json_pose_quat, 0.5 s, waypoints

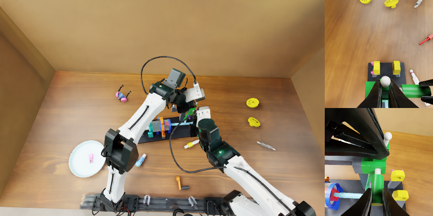R 350 -105 202, 86 14 -50, 17 -99 0, 14. L 405 -95 223, 12 -72 -69, -99 -15 -1, 9. Camera 12 40 895, 49 1 -87, 3 -100 0
{"right": {"position": [0.350, -0.105, 0.202], "rotation": [0.043, -0.862, -0.071, -0.499], "gripper": 0.014}, "left": {"position": [0.405, -0.095, 0.223], "rotation": [0.255, 0.696, -0.599, 0.304], "gripper": 0.009}}

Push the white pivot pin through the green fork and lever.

{"right": {"position": [0.360, -0.102, 0.202], "rotation": [0.040, -0.863, -0.066, -0.499], "gripper": 0.000}, "left": {"position": [0.405, -0.095, 0.222], "rotation": [0.256, 0.695, -0.599, 0.304], "gripper": 0.000}}
